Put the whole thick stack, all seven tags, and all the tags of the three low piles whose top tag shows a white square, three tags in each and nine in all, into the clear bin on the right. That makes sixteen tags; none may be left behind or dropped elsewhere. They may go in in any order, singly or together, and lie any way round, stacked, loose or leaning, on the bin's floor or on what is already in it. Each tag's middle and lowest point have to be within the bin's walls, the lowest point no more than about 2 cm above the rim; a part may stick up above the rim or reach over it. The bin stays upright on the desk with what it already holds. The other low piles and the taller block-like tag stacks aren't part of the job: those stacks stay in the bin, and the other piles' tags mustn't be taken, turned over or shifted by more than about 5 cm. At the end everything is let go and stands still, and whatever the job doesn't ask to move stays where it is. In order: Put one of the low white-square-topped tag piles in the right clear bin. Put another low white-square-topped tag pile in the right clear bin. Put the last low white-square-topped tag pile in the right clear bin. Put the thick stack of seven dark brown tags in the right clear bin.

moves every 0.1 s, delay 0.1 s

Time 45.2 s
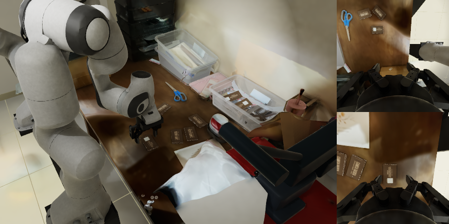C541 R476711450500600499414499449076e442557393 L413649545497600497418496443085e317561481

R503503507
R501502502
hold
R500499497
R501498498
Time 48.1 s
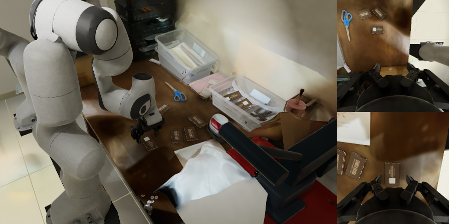C541 R477715451500600499414500448076e446559397 L413649545497600497418496443085e317561481

R502518504
R502516505
R503513505
R503510506
R503508507
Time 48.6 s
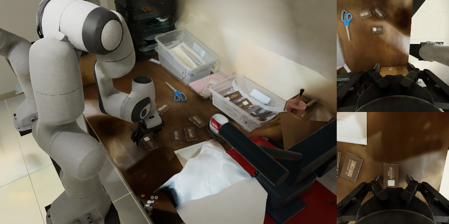C541 R476718451500600499414500448076e448560400 L413649545497600497418496443085e317561481

R504507507
R504507507
R503507506
R502506504
R501504502
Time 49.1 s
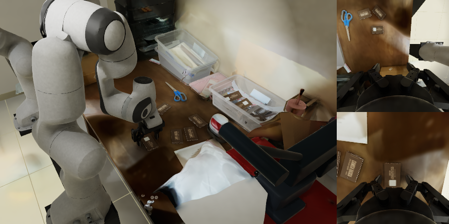C541 R477719452500600499414500449076e450561401 L413649545497600497418496443085e317561481

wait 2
R500498499
R500497499
R500497499
R500497499
R500497499
R500497499
R500497499
R499497499
R499498498
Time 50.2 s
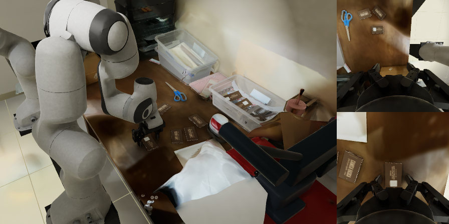C541 R478720453500600499414499449076e451562403 L413649545497600497418496443085e317561481

R499499498
R498499497
R498500497
R498500497
R499500498
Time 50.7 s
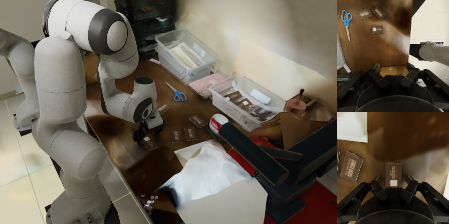C541 R478720453500600500414500449076e450562402 L413649545497600497418496443085e317561481

hold
hold
hold
hold
R500500500500500500460
R500500500500500500460
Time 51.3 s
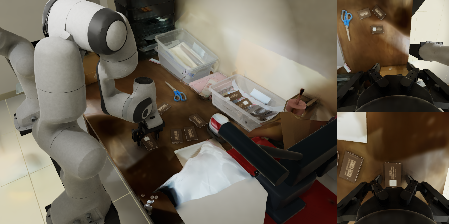C541 R477720452500600499414500449075e450561402 L413649545497600497418496443085e317561481

R500500500500500500460
R500500500500500500460
R499501500500500500460
R500503500500500501460
R500503500500500500460
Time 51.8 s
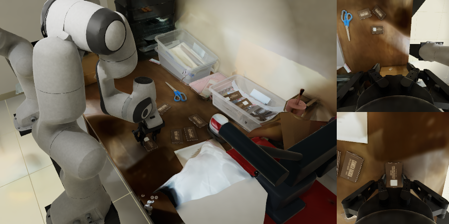C541 R477719452500600500414500449046e450561402 L413649545497600497418496443085e317561481

R500503500500500500460
R500503500
R500503500
R500503500
R500503500
R500493500
R500484500
R501462501501495500490
R503439501501490499490
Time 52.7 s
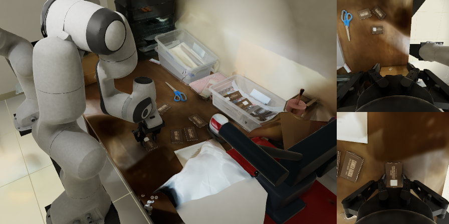C541 R477719452500600499414500449046e448560400 L413649545497600497418496443085e317561481

R512421505502485497490
R520412507503482496490
R516431505503487497490
R527442509503486497490
R537453513502484498490
